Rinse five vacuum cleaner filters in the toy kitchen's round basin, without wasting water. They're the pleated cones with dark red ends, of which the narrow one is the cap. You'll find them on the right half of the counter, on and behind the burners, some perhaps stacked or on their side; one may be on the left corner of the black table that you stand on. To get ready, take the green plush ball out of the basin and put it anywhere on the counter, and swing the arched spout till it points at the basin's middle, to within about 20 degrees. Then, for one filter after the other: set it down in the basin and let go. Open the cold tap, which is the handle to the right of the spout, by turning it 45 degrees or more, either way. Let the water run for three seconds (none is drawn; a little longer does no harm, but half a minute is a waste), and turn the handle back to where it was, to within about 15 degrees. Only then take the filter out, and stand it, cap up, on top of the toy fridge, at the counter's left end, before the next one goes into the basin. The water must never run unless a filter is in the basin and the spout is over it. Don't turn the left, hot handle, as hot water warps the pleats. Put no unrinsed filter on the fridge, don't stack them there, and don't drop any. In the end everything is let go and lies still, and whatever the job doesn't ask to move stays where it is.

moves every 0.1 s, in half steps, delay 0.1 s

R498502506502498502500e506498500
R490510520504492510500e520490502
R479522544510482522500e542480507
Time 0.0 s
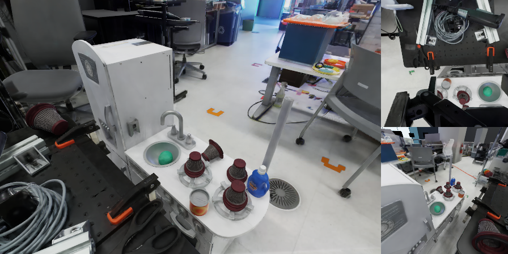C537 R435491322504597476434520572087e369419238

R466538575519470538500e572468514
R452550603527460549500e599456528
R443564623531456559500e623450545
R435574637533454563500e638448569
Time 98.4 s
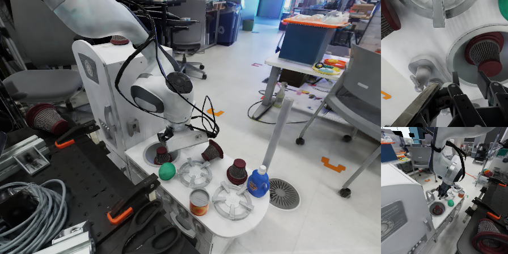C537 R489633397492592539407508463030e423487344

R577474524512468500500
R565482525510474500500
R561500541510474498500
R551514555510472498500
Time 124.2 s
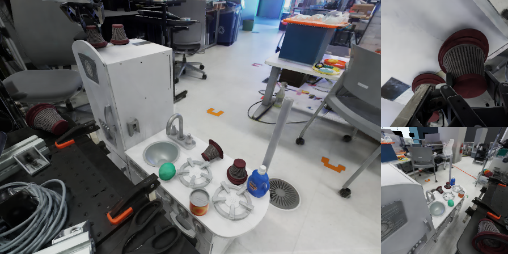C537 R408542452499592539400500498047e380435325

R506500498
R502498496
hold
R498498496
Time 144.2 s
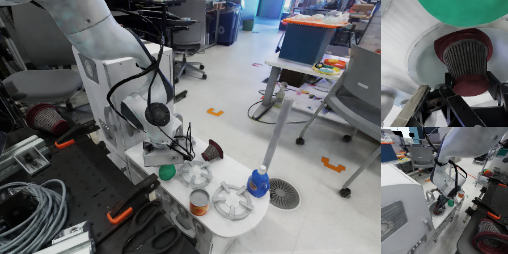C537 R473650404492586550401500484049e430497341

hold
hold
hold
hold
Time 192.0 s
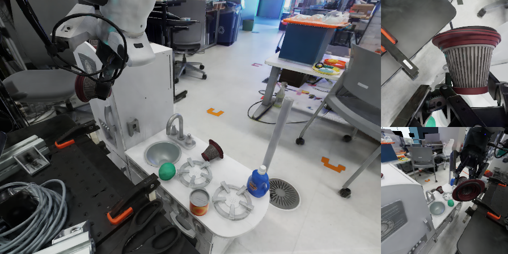C537 R442565372454584528497467594049e404422313

R581558538533464465490
R579568536531462463490
R575582530529462461490
R571590526527462459490
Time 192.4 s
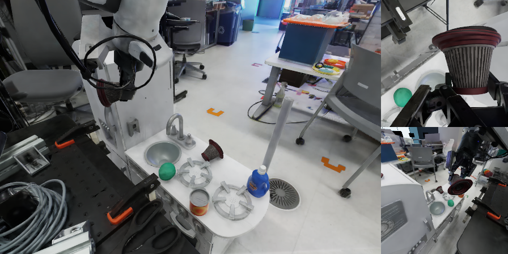C537 R454569377463586535476454586049e405426318

R566602521525462459490
R564610517525462457490
R548590511517472470490
R546594507515472468490
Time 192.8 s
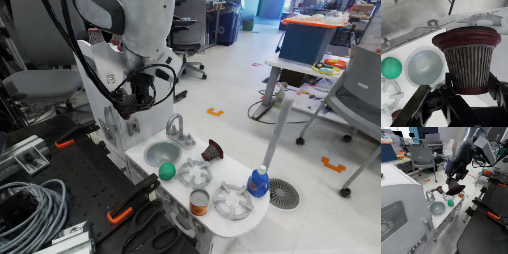C537 R462579379473587542454450574049e407433325

R548598509517470466490
R540582509515476470490
R542594505515474468490
R548602505517472464490
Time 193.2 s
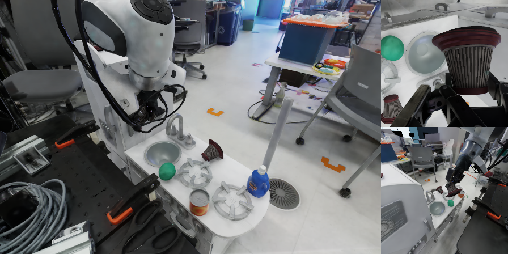C537 R467588380480587546440452564049e409440331

R540588505513476470490
R540598505513474468490
R538604511515470464490
R535612523517466458490
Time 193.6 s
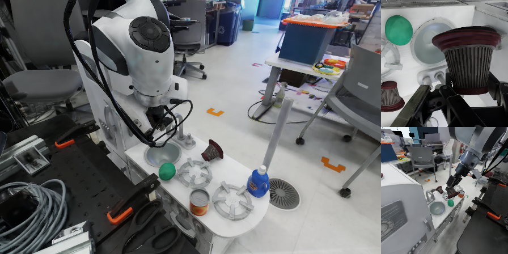C537 R473597381487585551427458553049e410448337

R529622529517464454490
R517626540513462454490
R509626548511462452490
R505602536507470464490
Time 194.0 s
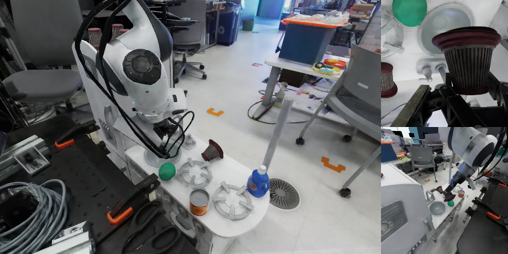C537 R476608385497583556412471538049e409460342

R499600540505472464490
R495600542505470460490
R497586534505476466490
R495596534503478468490
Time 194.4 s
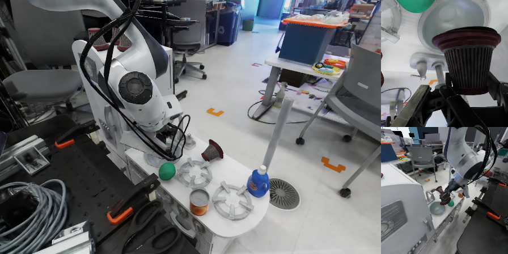C537 R476618393503580560405484526049e405472346

R497604536501480468490
R503608540499484474490
R503612540498488478490
R505614536496492484490
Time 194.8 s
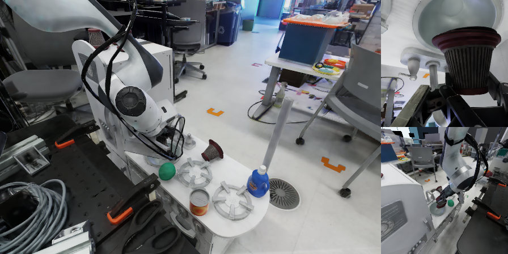C537 R474626401507577563402494519049e402482348

R507608532498494488490e538596497
R506596520498496490490e546578495
R510588512498498492490
R516576508500498494490
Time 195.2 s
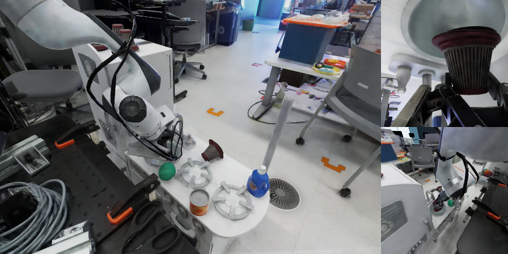C537 R473636408508578562401497516049e403492348

R516572502500498494490
R510566494498498494490e552544491
R504566488496498494490e552540489
R502564486496498494490
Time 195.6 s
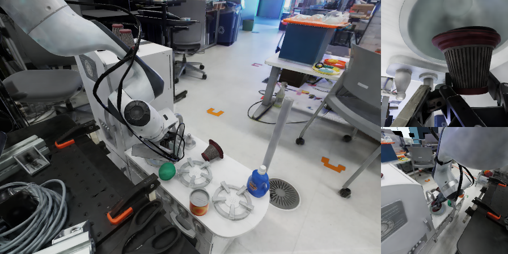C537 R475640411508577563401497516049e407497347

R502560486498498496490
R502562484498496496490
R498564482496496496490e544540487
R496562480496496496490e544534487
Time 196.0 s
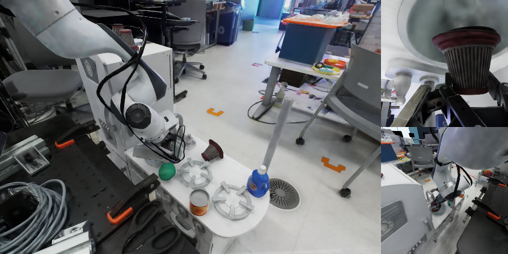C537 R476642412509577563401498517049e411498347

R496556478496496496490
R500548478496496496490
R497544476496496496490
R493544476496496496490
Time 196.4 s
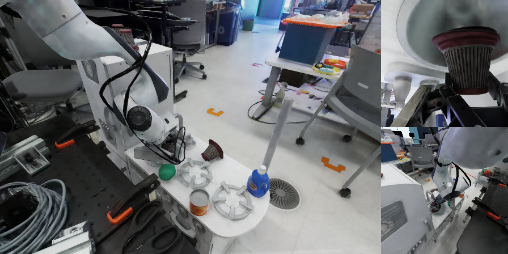C537 R476644413509577564401498517049e414499346

R489544474496496496490
R491540476496496496490
R498528484
R504514494
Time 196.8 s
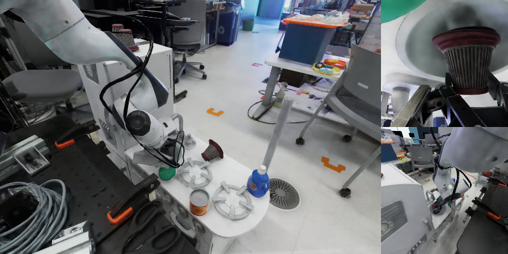C537 R475649410509578562401499515049e415501345

R504502502
R504494506
R502492504
R500494500
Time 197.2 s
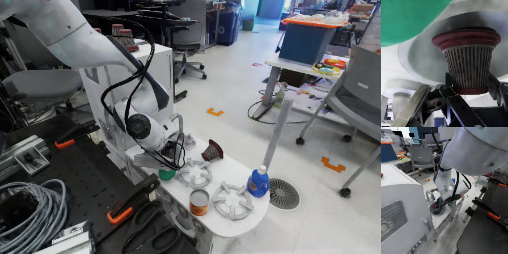C537 R475650410509578562401500515049e416503345

R498496498
R498496498
R498496498
R498496496
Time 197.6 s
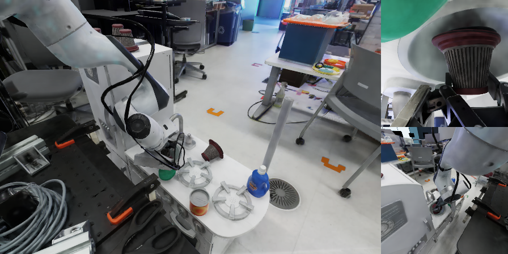C537 R475650410510578562401500515049e416503345

R498496496
R498496496
R498496496
R498496498
R498496498
R498496498
R498496500
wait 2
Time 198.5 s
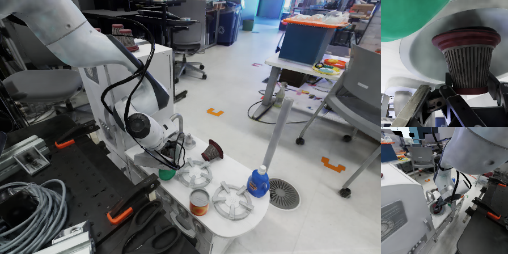C537 R475649410510578562401500515049e416502345

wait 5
R502506500
R500510500
R502512500
R502512500e522506494
R502512500500500500521e522506494
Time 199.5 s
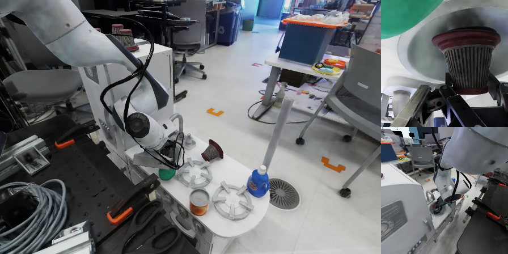C537 R475649410510578562401500515049e416502345

R502512500500500502521
R504508502500502502521
R506506504500502502514
R504506504500500500505
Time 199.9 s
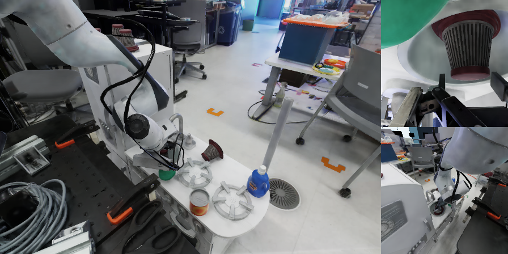C537 R475650409510578562401500515067e417502345

R502506504
R500506502
R498506500
R498506498
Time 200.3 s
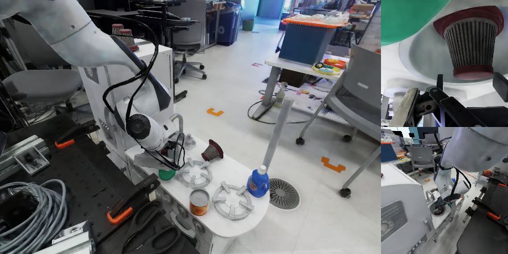C537 R475650410510578562401500515069e419502344

R498506498
R498504498
R500504498
R498486484498492498500
R495470472496484496500
R499440452492470492500
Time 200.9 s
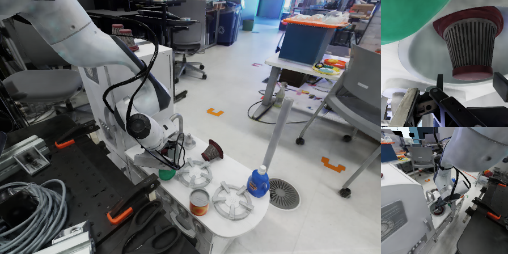C537 R475650409509578562401501513069e419502344

R501408440492460492500
R523398445492456492461
R541400455492456492461
R539420467494464496464
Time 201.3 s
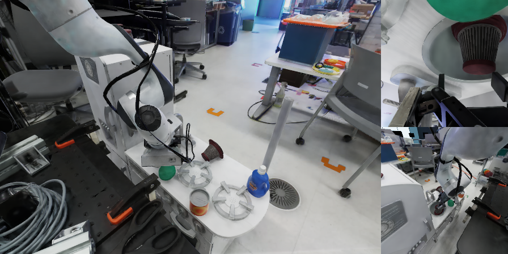C537 R479643403503582557400507494061e420495345

R548436477496466496474
R554450481496466498483
R560458485496466500493
R570462496494464500500
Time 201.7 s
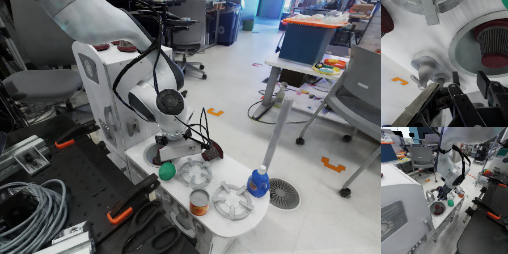C537 R489635400497585553404512474030e422489345

R578466510494462498500
R564476519496470500500
R553496539494470500500
R539514549492470500500
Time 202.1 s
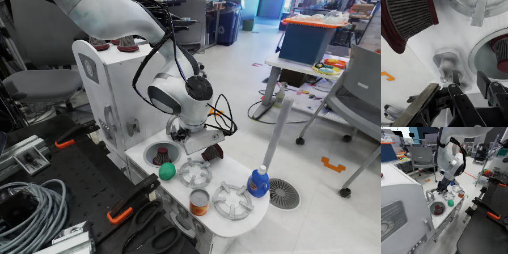C537 R501629400491587549411516456030e428490343

R527524551490472500500
R513536550492480502500
R501544542494486506500e530570477
R493544536496490508500e530562477
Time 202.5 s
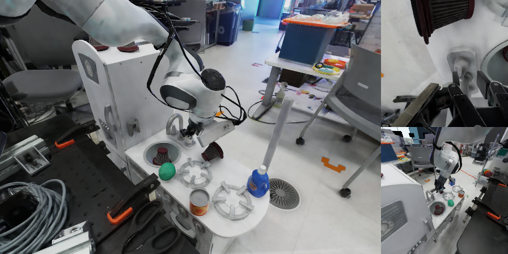C537 R507630406488589544419517444030e431497341

R495536528498496508500
R497530524500500506500
R494526520498502506500
R490524518498504506500
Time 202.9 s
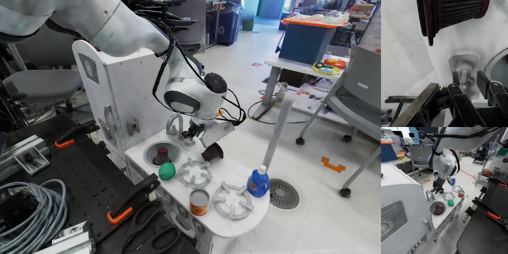C537 R507635410486589543421516440030e434504339

R486524518498504506500e518524486
R488526516498504506500e520522484
R488524516500504506500
R492516512500506506500
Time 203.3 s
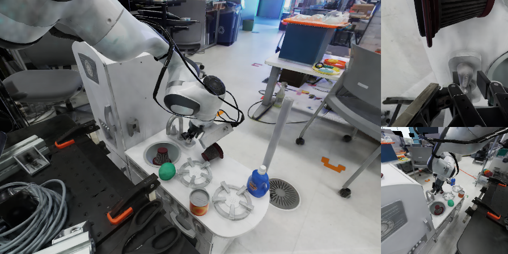C537 R506638411485589542422516440030e436507337

R494512508500506506500
R490510506498504506500
R488510506498504506500
R488510504498504506500
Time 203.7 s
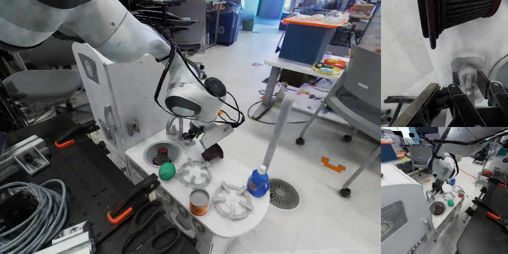C537 R507638412485589543422516440030e437508336

R488510504498504506500
R488508502498504504500
R492506500
R494502500
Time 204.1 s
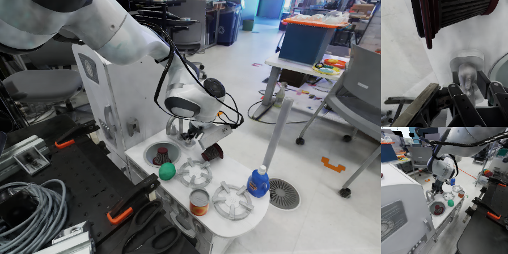C537 R506640413485589543420515441030e437509336

hold
hold
hold
R498498500498498500470
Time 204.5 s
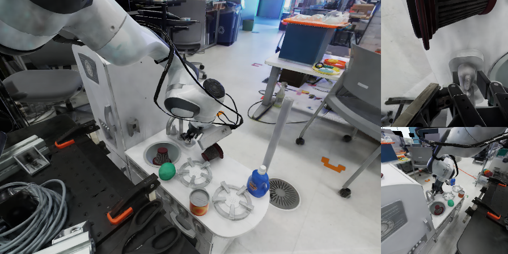C537 R505640413485589543420514442030e437509336

R498498500498498500470
R498498500500500500473
R498498498500500500483
R498500498500500502492
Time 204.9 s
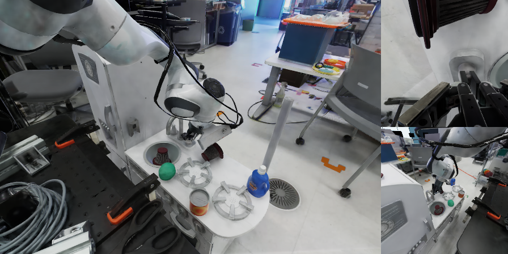C537 R505640413485589543420514442009e437509336

R498500498500500502491
R498500498500500502491
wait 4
R498500498498506504491
R496500496496514508491
R494500494494526514491
R492500494494536518491
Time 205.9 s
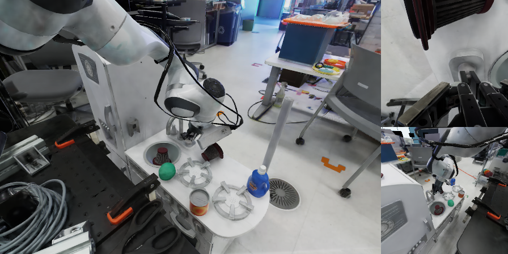C537 R505640413484589543417512445009e437509336

R490500492492542520492
R488498492492546522491e504478504
R488498492490550522491e504476504
R488498494490552522491
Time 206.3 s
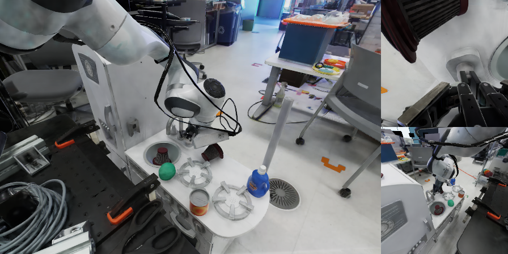C537 R504640412483589542408501461009e437509336

R486498494490552522491
R486498496490552520491
R486498496490552520491
R486498496490552520491
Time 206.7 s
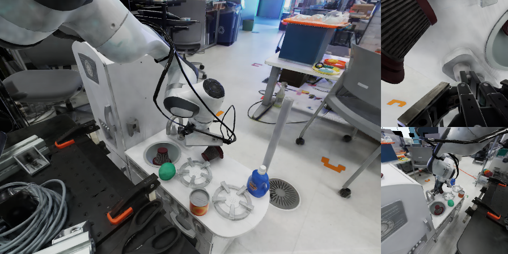C537 R503640412482589542402487485009e438507336

R486498498490552520491
R486498498490552518491e500474506
R486498500490552518491e500474506
R486498500490552518491
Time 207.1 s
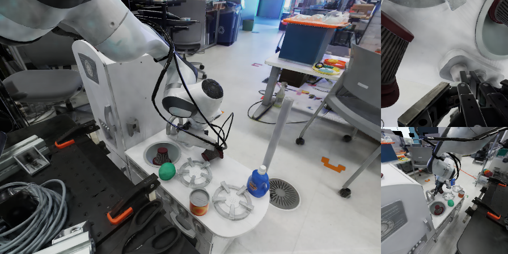C537 R502640412482589542403476510009e438506336

R486498502492552520491
R486498502492550520491
R488498502492542516491
R490498502494536512491
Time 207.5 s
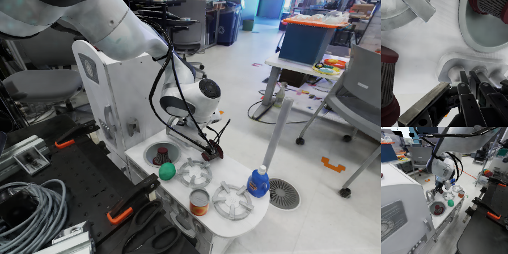C537 R500640412482589542412466533009e438505337

R492498500496524506491
R494498500498516502491
R496498500498510498491
R496498500498508498491
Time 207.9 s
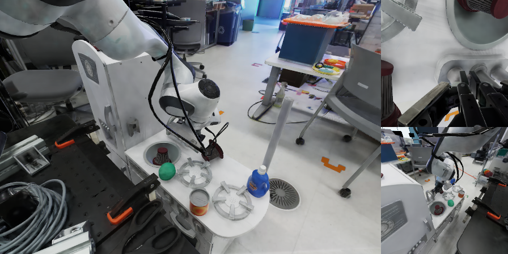C537 R499640412482589543418463543009e438505337

R496498500498506496491
R496498500498504496491
R496498500
R496498500
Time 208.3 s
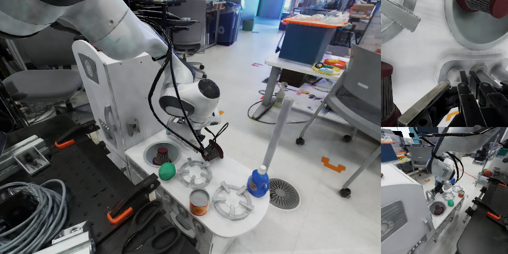C537 R499640412482589543418462543009e437505337

R496498500
R496498500
R496498500
R496498500
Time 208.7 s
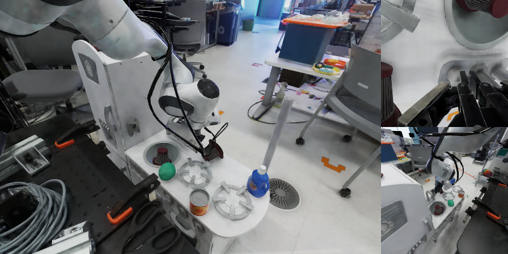C537 R499640412482589542418463544009e437504337

R496498500
R496498500
hold
R496498500
hold
R496498500
R496498500
R496498500
R496498500
R496498500
R496498500
hold
hold
R496498500
R496498500
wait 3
R496498500
hold
hold
R496498500
hold
R498498498502494492491
R500498498502486490491
R502498496506472482491
R506498496507460476491
R508498496509452472491
R510498496509446472491
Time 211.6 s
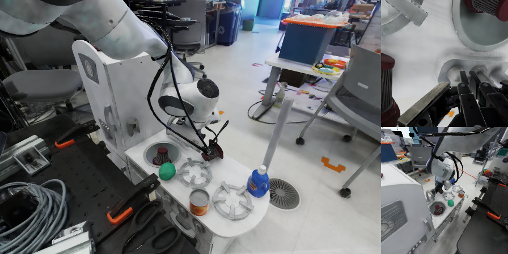C537 R500640412483589542414466537009e437504337

R510498496511444472491
R512498496511442472491e518494492
R512498498511442472491
R512498498511442472491
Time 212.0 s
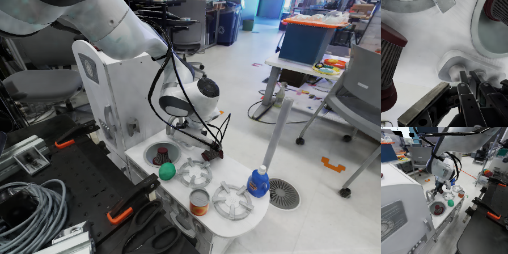C537 R501640412484589542404476514009e438504337

R514498500513442472491
R514498500513442472491
R512498502511442472491
R512498502511440472491
